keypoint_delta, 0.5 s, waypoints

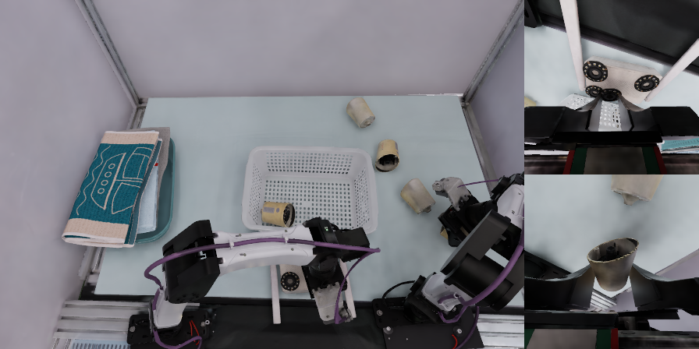R 451 892 366, -25 93 27, 74 1 67, 63. L 86 886 281, 10 99 -4, -97 8 -23, 33. Camera 959, -5 84 53, 100 6 0

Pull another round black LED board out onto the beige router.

R507528499537503522477503465 L498516496506496519443506504
